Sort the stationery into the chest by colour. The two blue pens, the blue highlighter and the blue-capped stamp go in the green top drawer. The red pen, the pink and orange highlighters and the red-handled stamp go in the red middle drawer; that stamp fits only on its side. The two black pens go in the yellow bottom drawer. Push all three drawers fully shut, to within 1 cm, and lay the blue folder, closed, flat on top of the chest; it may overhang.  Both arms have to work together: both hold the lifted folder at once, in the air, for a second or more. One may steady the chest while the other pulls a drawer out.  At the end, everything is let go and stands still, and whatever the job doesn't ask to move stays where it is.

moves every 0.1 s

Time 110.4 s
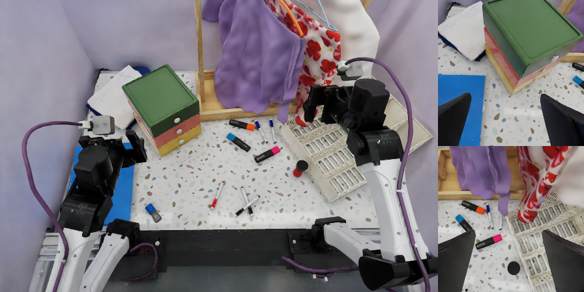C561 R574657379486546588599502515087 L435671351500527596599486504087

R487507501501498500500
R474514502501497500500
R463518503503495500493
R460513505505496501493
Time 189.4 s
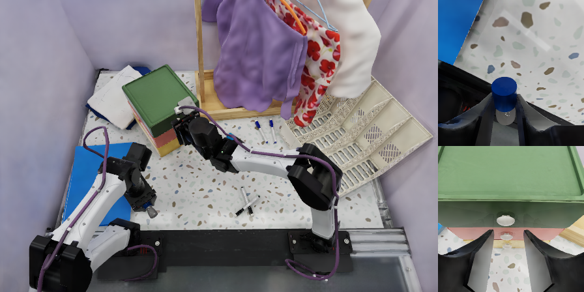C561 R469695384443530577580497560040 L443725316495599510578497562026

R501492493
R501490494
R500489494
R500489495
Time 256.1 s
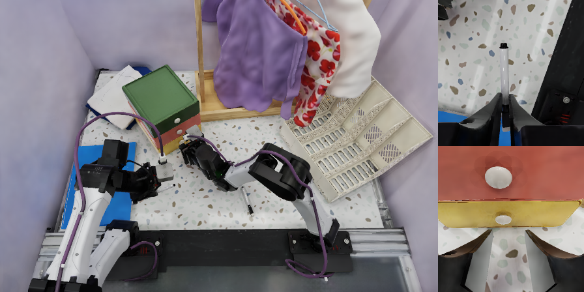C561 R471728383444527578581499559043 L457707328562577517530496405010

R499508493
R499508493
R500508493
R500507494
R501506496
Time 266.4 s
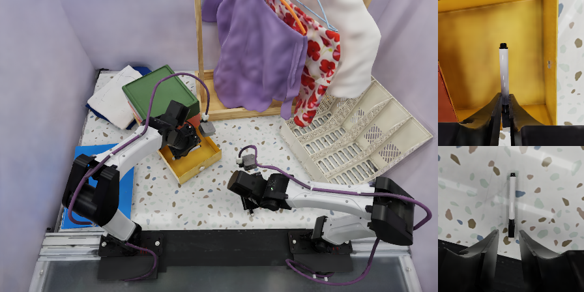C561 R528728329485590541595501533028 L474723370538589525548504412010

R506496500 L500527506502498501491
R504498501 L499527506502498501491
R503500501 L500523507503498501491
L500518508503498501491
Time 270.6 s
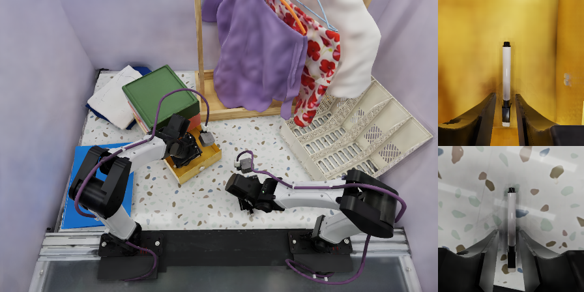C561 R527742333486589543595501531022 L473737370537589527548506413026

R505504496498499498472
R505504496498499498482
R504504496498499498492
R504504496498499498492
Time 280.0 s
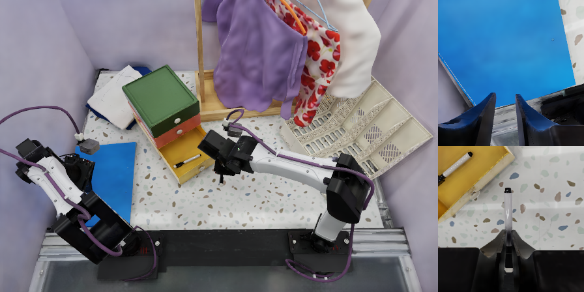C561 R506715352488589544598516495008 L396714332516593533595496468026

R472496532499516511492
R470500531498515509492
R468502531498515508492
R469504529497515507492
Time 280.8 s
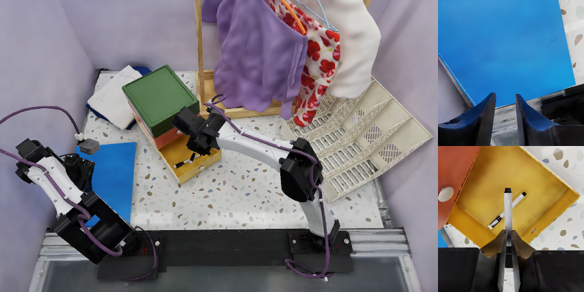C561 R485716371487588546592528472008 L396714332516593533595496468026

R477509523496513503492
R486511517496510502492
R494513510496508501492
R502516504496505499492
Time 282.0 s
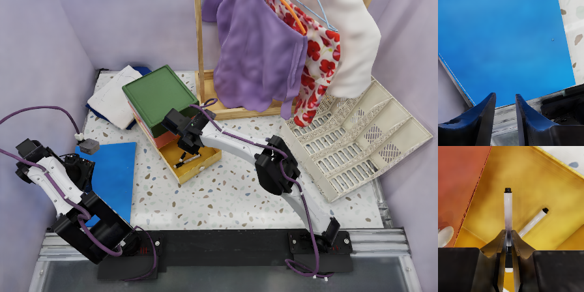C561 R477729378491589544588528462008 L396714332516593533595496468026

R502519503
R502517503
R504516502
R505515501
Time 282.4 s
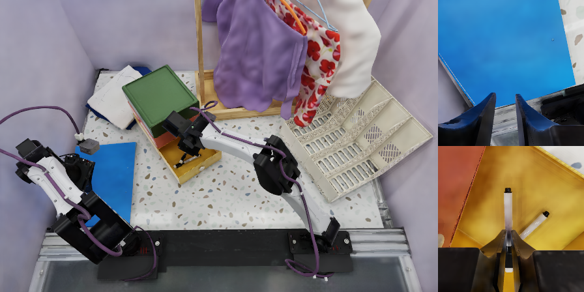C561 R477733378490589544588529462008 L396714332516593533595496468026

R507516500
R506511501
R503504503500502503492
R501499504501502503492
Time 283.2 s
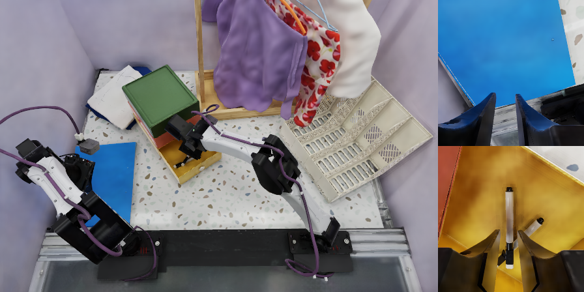C561 R478738378491590544588528461025 L396714332516593533595496468026

R502497500
R500494501
R499492501
R498491501
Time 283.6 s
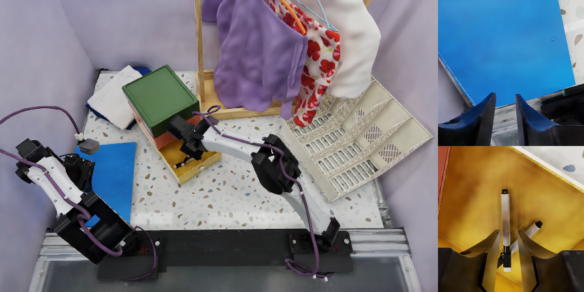C561 R479738378491590543587528459025 L396714332516593533595496468026

R498492500
R499495500
hold
hold
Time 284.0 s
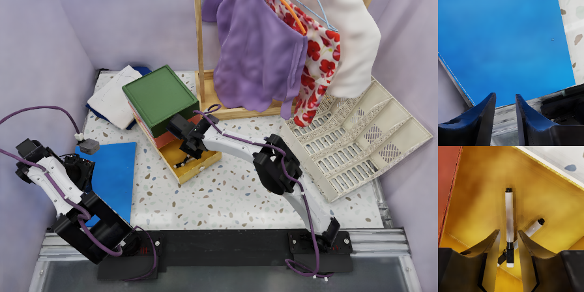C561 R478736378490589544587529460025 L396714332516593533595496468026

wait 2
R501484498
R502467497
R505448494502498500500
R506432493504497501500
R517436486510494500500
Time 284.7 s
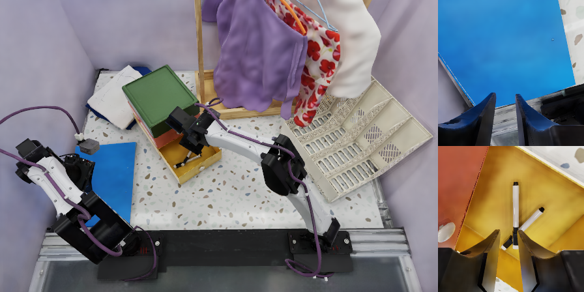C561 R479723377488588546586533460025 L396714332516593533595496468026

R525447482515490498500
R531466477519487495506
R525477479523484495506
R513486486526483496507
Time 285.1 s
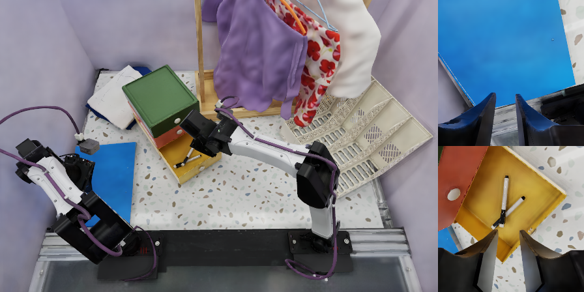C561 R490710369483581556590536475030 L396714332516593533595496468026

R507491492527483496500
R499495498528483496500
R495498500528483496500
R493500500529482496500
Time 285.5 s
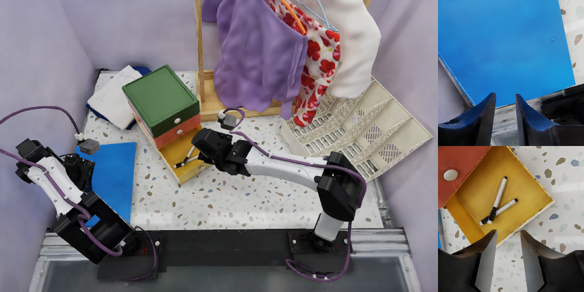C561 R494710366476570567593537495032 L396714332516593533595496468026

R492500500529482496500
R491498499529482497500
R490495500529483498500
R490493499529483499506
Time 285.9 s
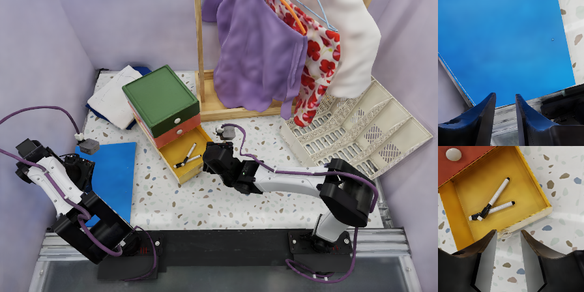C561 R495714363464555576593530523033 L396714332516593533595496468026

R490493498529483499506
R491492496529483499506
R490491495530482500500
R489494493527483499500
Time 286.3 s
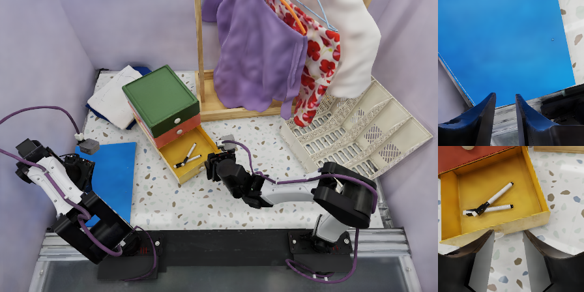C561 R496716361453538580588519543039 L396714332516593533595496468026

R487499491525483498500
R484512489519486496505
R484523487515488493505
R484531486510490492506
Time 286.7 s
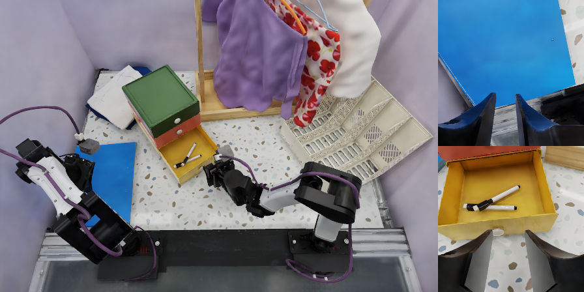C561 R493720359446528579583507555044 L396714332516593533595496468026

R485536486507492491500
R487528492505494493500
R488520497504496495500
R487508504504497498500
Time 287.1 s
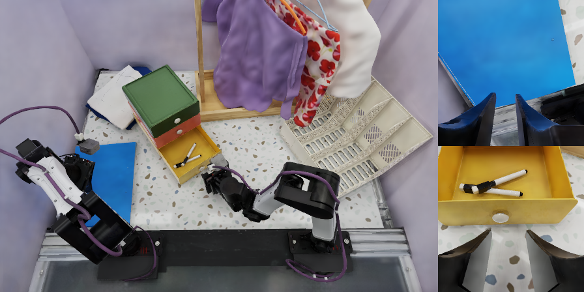C561 R491729356445531577581499559046 L396714332516593533595496468026

R484502508503498501500
R482500512503498501500
R481501514502498501500
R481504519
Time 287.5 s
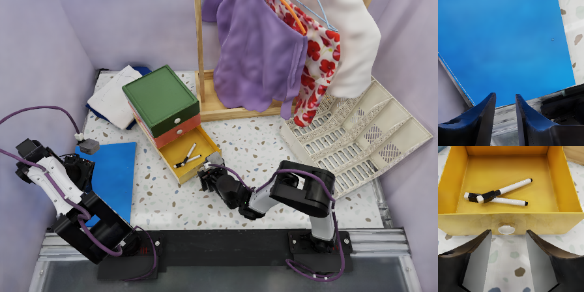C561 R487727359443528577581500559046 L396714332516593533595496468026

R480506523
R478508526501498498500
R477509528501498497500
R476509529501498497500
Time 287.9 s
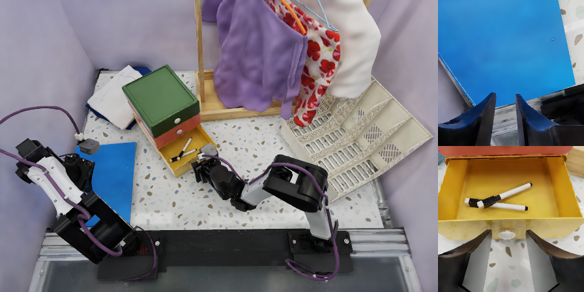C561 R481726367443527578581500559046 L396714332516593533595496468026

R476511528500498497500
R476511528500497497500
R477512527500497497500
R483513519500497496500
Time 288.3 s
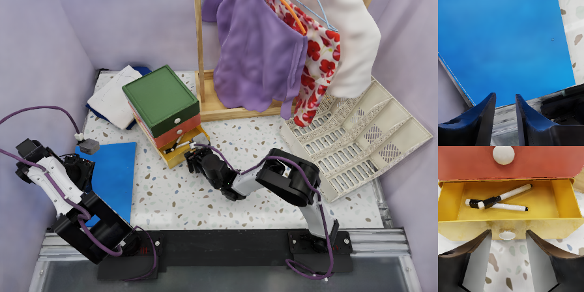C561 R475726376443527578581501559046 L396714332516593533595496468026

R484513517500498496500
R485513515500498496500
R485513516500498497500
R488514514500498497500
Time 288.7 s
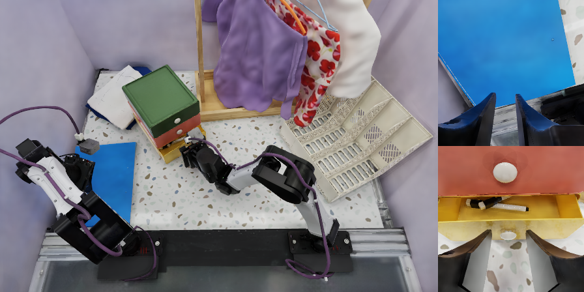C561 R471726380443527578581500559046 L396714332516593533595496468026

R490514511500498497500
R490514510500498497500
R491514510500498497500
R491514510500498497500
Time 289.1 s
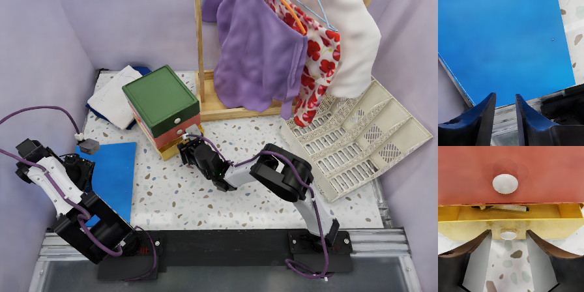C561 R469726383443527578581501559046 L396714332516593533595496468026

R492514510500498497500
R491514510501498497500
R492514508501498497500
R494514506500499497500
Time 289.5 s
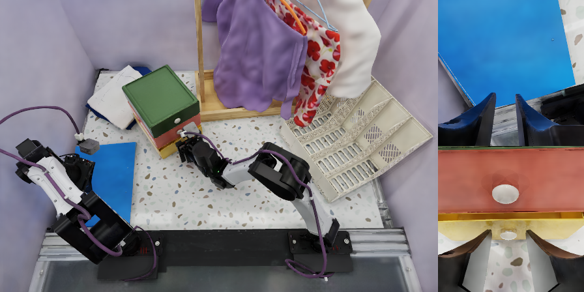C561 R468726385443527578581500559046 L396714332516593533595496468026

R496514504500499497500
R496513503500499497500
R496513503500499497500
R497513503500499497500
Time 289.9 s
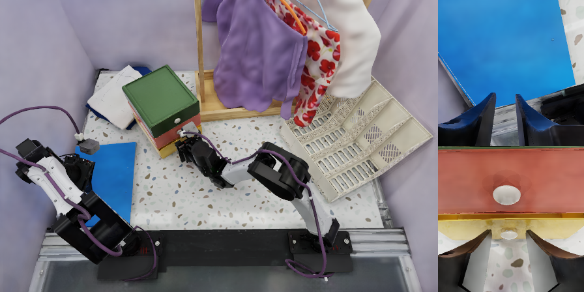C561 R467727385443528577580500559046 L396714332516593533595496468026

R497512502
R499508501
R499503501
R499498501
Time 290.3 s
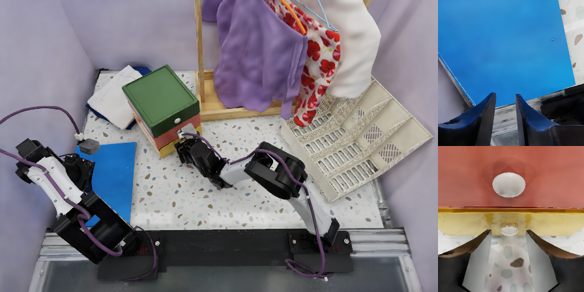C561 R467730385443530577580498560046 L396714332516593533595496468026

R499497500
R500498500
R500498500
R500498500
R500498500
R500498500
R500498500
R500498500
hold
R505498491501499501500
R510498483
R506499474500493500500
R498495469499487499500
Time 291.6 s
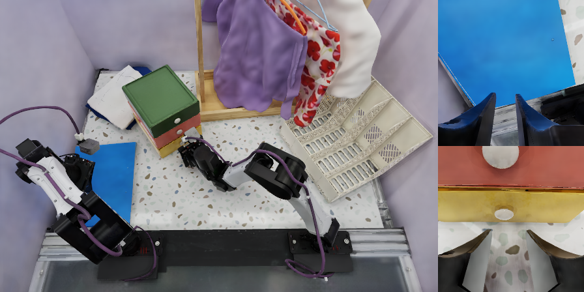C561 R470735382443532576579497561046 L396714332516593533595496468026

R484485466500480500496
R475482462500475500500
R472487458499472498493
R472494455498470496500
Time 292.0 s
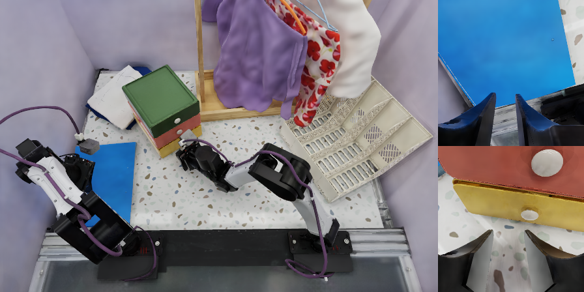C561 R465731377431531565568497573042 L396714332516593533595496468026

R473499453497469494494
R472499452497469494500
R470495452498469495493
R468490452498468496495
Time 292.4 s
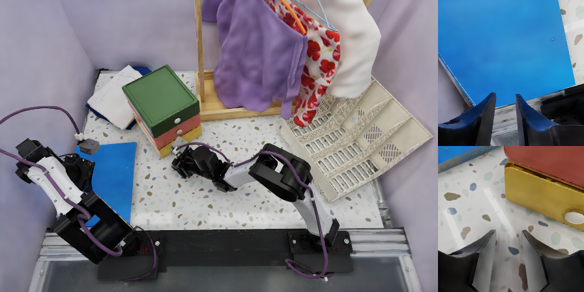C561 R458734364417538541544497590034 L396714332516593533595496468026

R467489451499468497493
R469492451498468496500
R471496449498470496494
R472501448497472495500
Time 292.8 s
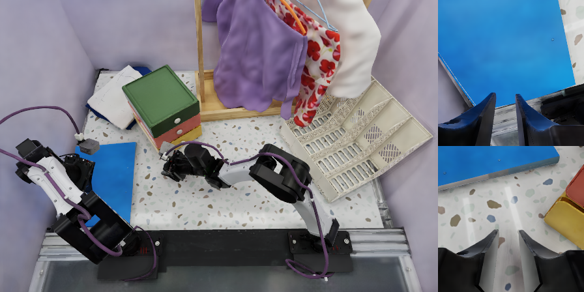C561 R448729354410538518519497598027 L396714332516593533595496468026

R473507446497476494493
R474513446497479493495
R474518446497482493493
R475518447497485493500
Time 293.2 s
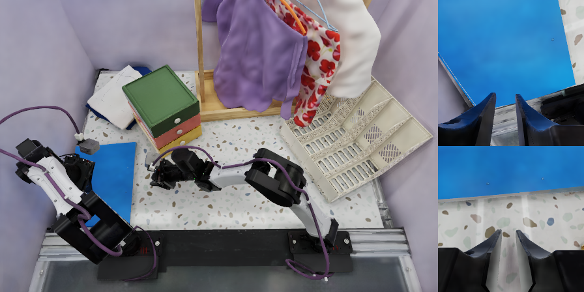C561 R439728341408540501500497600020 L396714332516593533595496468026

R477518455497489494495
R478518462497491495500
R482520473498494495500
R484524482498496495500
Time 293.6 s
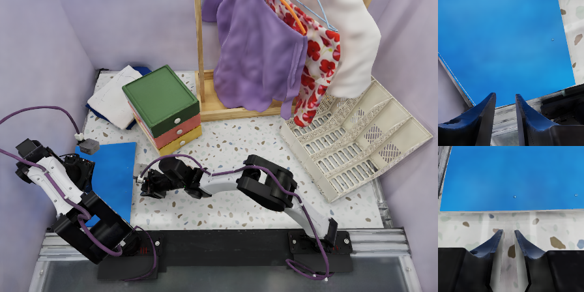C561 R433730332409541495493498600016 L396714332516593533595496468026

R486523486498497495500
R486521488498498496500
R485516487498498497500
R483511486498499497500
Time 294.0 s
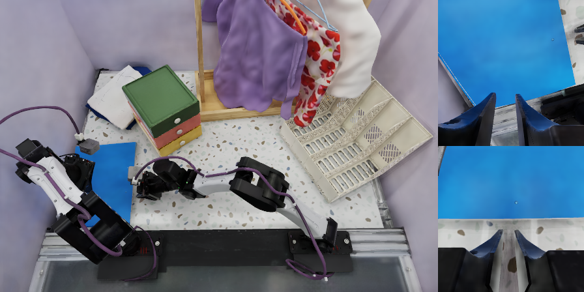C561 R427735332409542493492498600016 L396714332516593533595496468026

R483509486498499497500
R485509487498499496500
R489511488498499496500
R494512489498500495500
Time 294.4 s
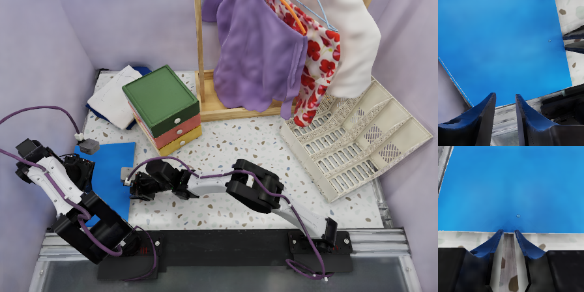C561 R422734331409541492490498599016 L396714332516593533595496468026

R495513489498500495500
R495514488498500495500
R493514487498500495500
R493515487498500495500
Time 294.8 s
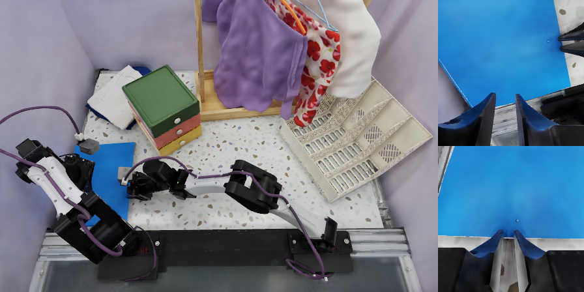C561 R420733331409541492491497600016 L396714332516593533595496468026

R495515488497500495500
R498515488497500495500
R501515489497500495500
R502515489497500495500
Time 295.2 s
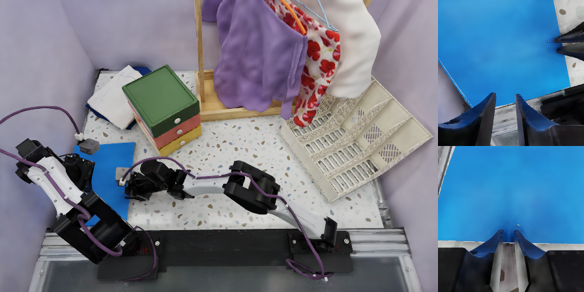C561 R419733331409541492490497600016 L396714332516593533595496468026

R502515489497500495500
R502515488497500495500
R502514489497500495500
R503514490498499495500
R504514493498499496500
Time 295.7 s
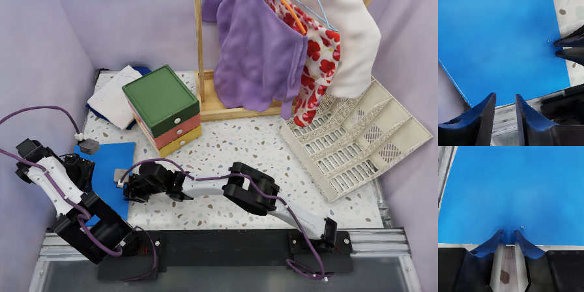C561 R418733329409541493491498600016 L396714332516593533595496468026

R505514496498500496500
R505514497498500496500
R505514497499500496500
R505513497499499496500
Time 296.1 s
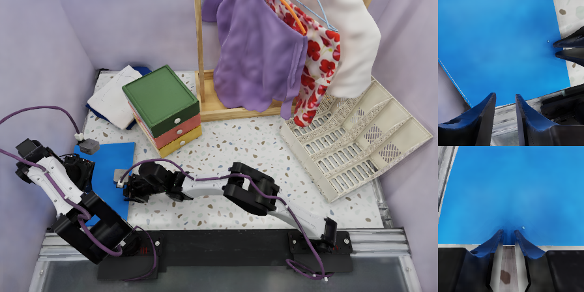C561 R418733329409541493491499600016 L396714332516593533595496468026

R505513497499499496500
R505513497499499496500
R505513497499499496500
R505513497499499496500
R504512497499499497500
R504511497
R504511498
R504511498
R504511497
R504511497
R504511498
R504511497
R504511497
R504511497499500497500
R504510497
R503505498
R503500498
R506497498499500499500
R508493499
R516494499499500504500
R523494500499500507500
R524494501498501508500
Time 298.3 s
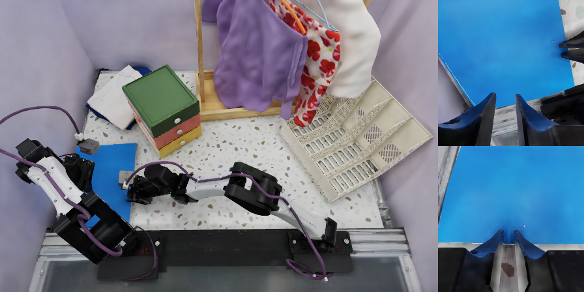C561 R421733328408537492491498600016 L396714332516593533595496468026

R520496504498501507500
R516498508498502506500
R516500508498501504500
R514500508
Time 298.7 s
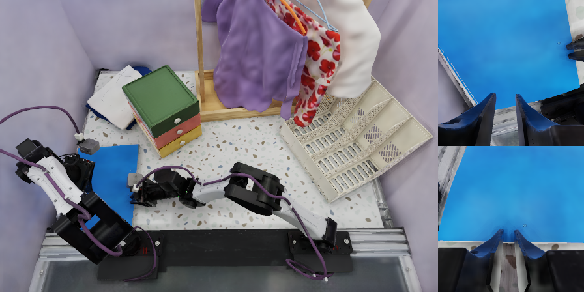C561 R424733326405530492491497600016 L396714332516593533595496468026

R513503508
R513506509498501497500
R513509509498502497500
R513512509498502497500
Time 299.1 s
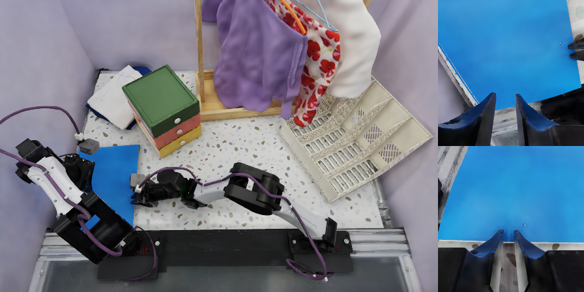C561 R425733326404527492491497599016 L396714332516593533595496468026

R513512510497502496500
R512511510497502495500
R511511510497502495500
R511511510497502495500
R511511510497502495500
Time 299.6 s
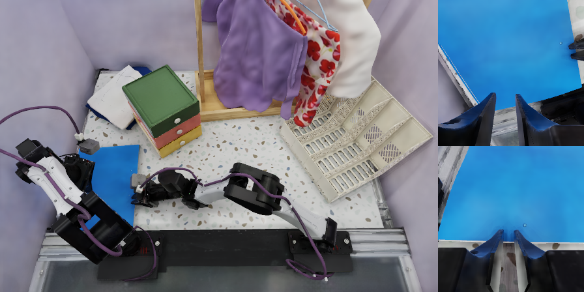C561 R425733326404526492491497599016 L396714332516593533595496468026

R511511510497502495500
R511511510498502495500
R510511509499502495500
R509511508499502495500
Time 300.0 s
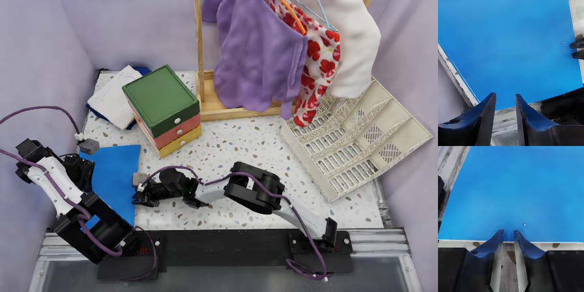C561 R425733326404526490489498599016 L396714332516593533595496468026

R509511508499502494500
R509511509499503494500
R508511509499503494500
R508511509499503494500
R508511509499503494500
R508511509499503494500
R508511509499503494500
R508511509499503494500
R508511509499503494500
R505513509499503494500
R501516509499503494500
R498516509499504493500
R495516509499504493500
R492516509499504494500
